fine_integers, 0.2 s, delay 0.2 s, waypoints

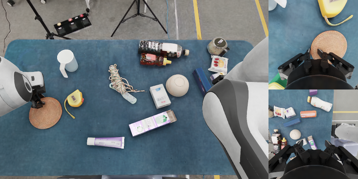R 323 -249 297, -4 0 -100, -100 1 4, 85. L 407 457 21, -4 -3 -100, -93 -37 5, 30. Camera 160 0 844, 36 1 -93, 5 -100 1
32313,-24932,29738,21943,-22062,-377,8494,40694,45732,2084,25669,-17353,-281,3010

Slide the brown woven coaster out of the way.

32310,-24932,29736,21942,-22062,-378,8494,33778,44270,1568,28129,-12637,-473,2993
